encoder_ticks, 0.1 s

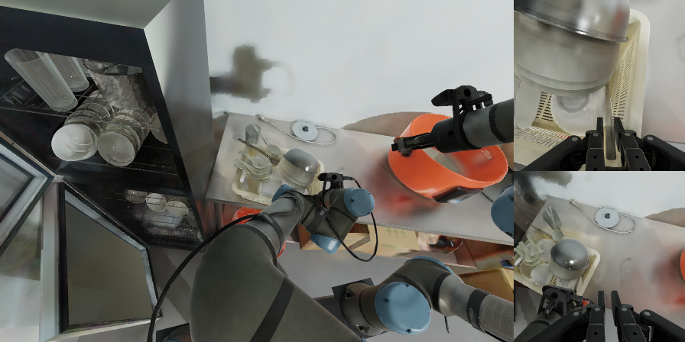R joints -73 -53 -110 -78 83 14, 369 -362 444, 50 1 -87, 1 -100 -1, 12. L joints -139 -115 -106 -28 108 -34, 396 -231 107, 48 -7 -87, -21 -98 -3, 17. Camera 88 148 838, 53 -20 -82, -20 -97 10
1217,1442,792,1156,2996,2211,12,464,739,838,1735,3280,1667,17

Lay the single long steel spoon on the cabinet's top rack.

1217,1442,792,1156,2996,2211,12,467,731,843,1740,3279,1669,17
